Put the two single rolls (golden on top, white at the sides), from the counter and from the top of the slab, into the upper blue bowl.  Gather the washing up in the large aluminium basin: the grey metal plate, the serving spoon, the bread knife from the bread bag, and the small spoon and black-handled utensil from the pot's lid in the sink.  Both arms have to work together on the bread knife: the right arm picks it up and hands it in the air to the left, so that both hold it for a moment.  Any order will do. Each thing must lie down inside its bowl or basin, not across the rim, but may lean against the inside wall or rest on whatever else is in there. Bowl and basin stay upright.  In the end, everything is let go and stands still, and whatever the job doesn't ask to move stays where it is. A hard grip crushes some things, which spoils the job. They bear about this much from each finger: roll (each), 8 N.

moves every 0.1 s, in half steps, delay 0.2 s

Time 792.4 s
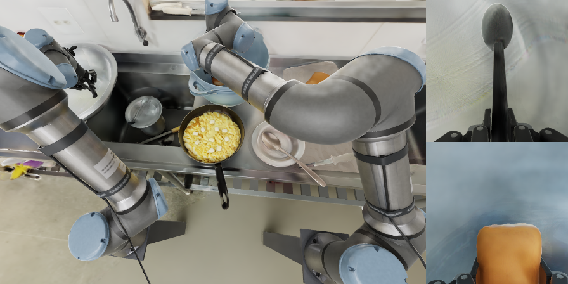C566 R497673407499600500598501519060 L341680402488598517582500558020

R499538498 L502534501
R499522498499500498520 L502522501500500500520
R500514500499500498520 L502514501500500500520
R500508500499500498520 L501508502500500500520
R500506500499500498520 L500504500500500500520
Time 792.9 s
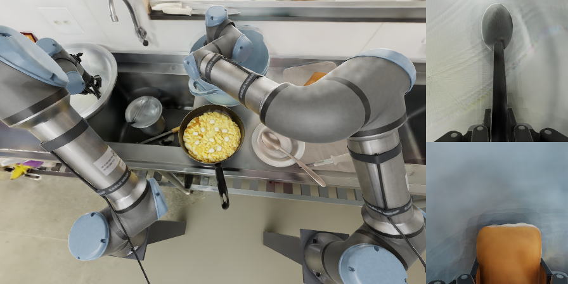C566 R497681407500600500598500519060 L342687403488598517582500558020

R498502501500500500511 L500500500500500500519
hold
hold
hold
hold
